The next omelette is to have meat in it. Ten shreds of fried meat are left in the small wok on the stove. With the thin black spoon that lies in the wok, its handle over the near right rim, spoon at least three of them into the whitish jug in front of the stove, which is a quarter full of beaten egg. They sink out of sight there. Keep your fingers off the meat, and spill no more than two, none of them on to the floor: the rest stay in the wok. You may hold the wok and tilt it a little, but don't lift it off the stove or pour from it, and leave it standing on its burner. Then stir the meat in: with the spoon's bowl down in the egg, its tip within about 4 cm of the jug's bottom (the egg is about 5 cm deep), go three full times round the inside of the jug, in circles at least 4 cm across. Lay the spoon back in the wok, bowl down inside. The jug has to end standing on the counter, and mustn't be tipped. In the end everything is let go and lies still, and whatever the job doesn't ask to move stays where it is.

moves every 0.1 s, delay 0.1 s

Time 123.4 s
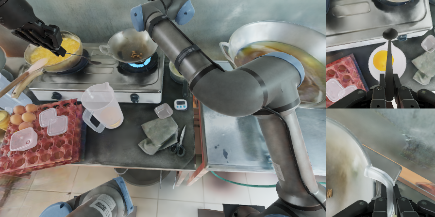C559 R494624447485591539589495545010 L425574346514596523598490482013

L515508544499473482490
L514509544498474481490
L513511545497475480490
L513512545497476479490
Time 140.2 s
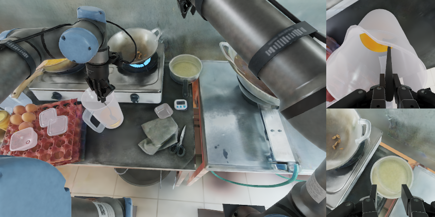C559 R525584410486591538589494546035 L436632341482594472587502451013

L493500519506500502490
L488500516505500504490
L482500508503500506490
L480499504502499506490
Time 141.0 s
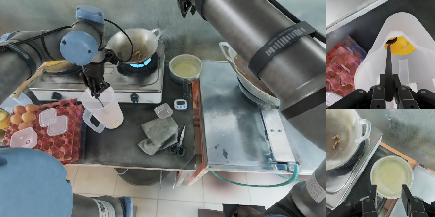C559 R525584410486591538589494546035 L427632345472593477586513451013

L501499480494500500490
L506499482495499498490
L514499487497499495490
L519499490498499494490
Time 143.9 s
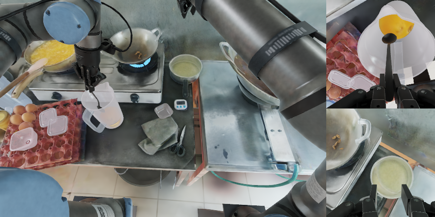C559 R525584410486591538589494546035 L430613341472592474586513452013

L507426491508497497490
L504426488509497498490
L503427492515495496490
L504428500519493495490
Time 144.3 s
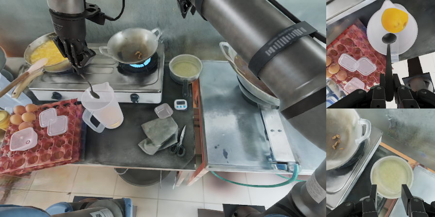C559 R525584410486591538589494546035 L432586339475595483588516456013

L511450520526491493490
L517471537529490492490
L523502554531490491490
L526516560530490491490
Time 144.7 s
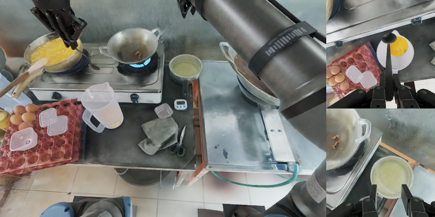C559 R525584410486591538589494546035 L436569347483598513594520472013

L528533561528490492490
L528538557526491493490
L527548551523492494490
L525554547520493495490
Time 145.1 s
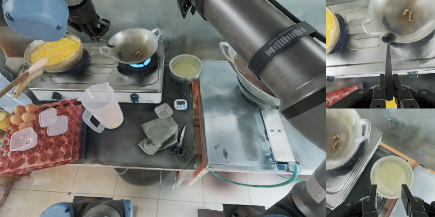C559 R525584410486591538589494546035 L445580369488589545598518491013

L522561539517494495490
L519564534515495496490
L517568527512496497490
L516571525511496497490
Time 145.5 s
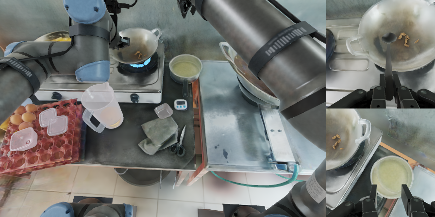C559 R525584410486591538589494546035 L453603384489577563599513502013

L511563517507497498490
L507555512505498498490
L503535505
L502523502
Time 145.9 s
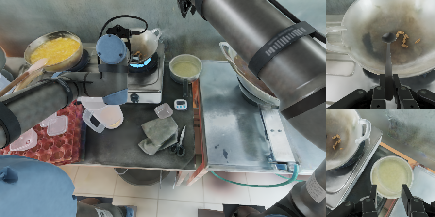C559 R525584410486591538589494546035 L457624390488571569599510507013

L501508499
L500504499
hold
hold
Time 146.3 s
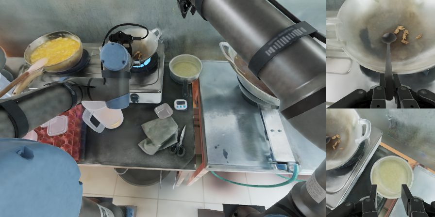C559 R525584410486591538589494546035 L457628390488571569599510507013

hold
L500501500500500500518
L500501500500500500518
L500501500500500500518
L500501500500500500511
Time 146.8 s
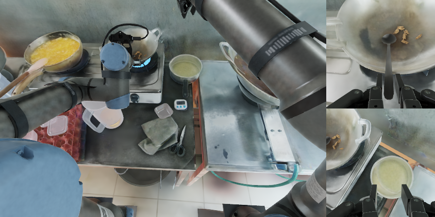C559 R525584410486591538589494546035 L457628390488571569599510507025

L502492493
L503483485
L504463475
L504449470
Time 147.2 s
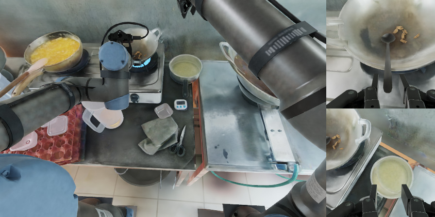C559 R525584410486591538589494546035 L458624387489571569599509507031

L504442473
L504444479
L503456488
L502466492
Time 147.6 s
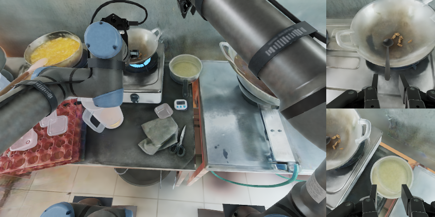C559 R525584410486591538589494546035 L459605378489571569599509507031

L500483497
L500492498
hold
hold
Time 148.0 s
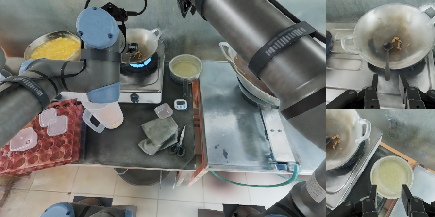C559 R525584410486591538589494546035 L460599377489571569599509507031

hold
hold
hold
hold
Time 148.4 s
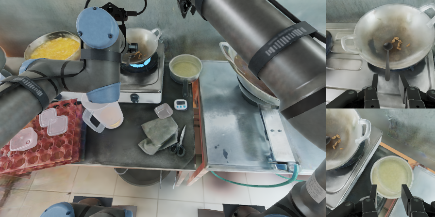C559 R525584410486591538589494546035 L460599377488571569599510507031

hold
hold
hold
hold
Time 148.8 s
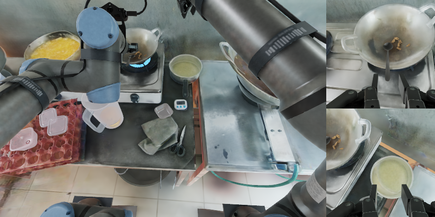C559 R525584410486591538589494546035 L460599377488571569599510507031

hold
hold
hold
hold
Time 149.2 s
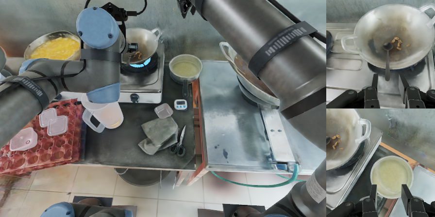C559 R525584410486591538589494546035 L460599377488571569599510507031

done
